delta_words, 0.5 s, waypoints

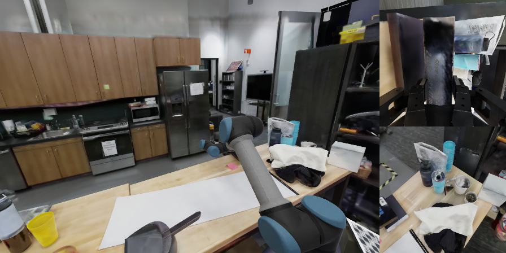R 336 582 1145, 93 29 22, 28 -96 7, 33. Camera 683, -2 31 95, 100 6 0

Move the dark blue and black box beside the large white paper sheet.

R left 165 down 1 near 96 ccw 11 tipleft 1 close 33
